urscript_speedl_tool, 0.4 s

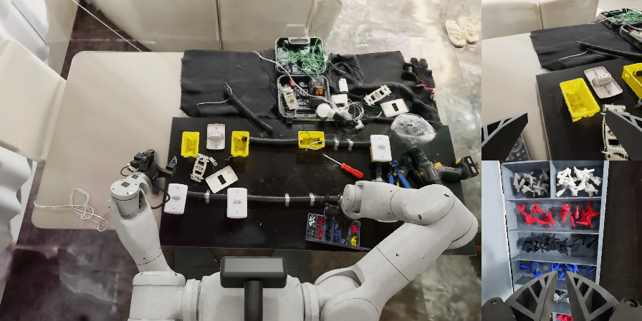R 385 1203 180, -3 98 -19, 17 19 97, 10. L -275 1065 411, 23 60 77, 96 -1 -28, 90. Camera 1248, 1 94 35, 100 -1 0

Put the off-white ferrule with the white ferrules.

speedl(in_tool([0.120, -0.011, -0.046, -0.07, -0.05, -0.59]), a=5) # right
rq_move(229) # right
speedl(in_tool([0.000, 0.000, 0.000, 0.00, 0.00, 0.00]), a=5) # left
rq_move(0) # left
